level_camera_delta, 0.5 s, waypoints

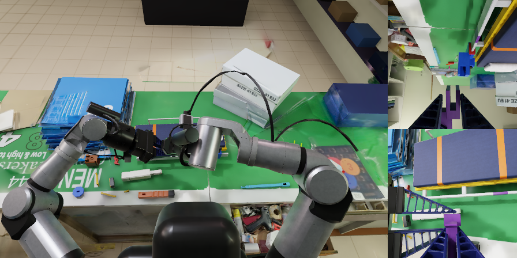R -45 692 411, -34 81 48, 93 35 8, 12. L -64 725 420, 77 64 4, -9 5 99, 23. Camera 922, 3 81 59, 100 -4 0

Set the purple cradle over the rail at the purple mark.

R500500500500500500488 L465471500501499500499
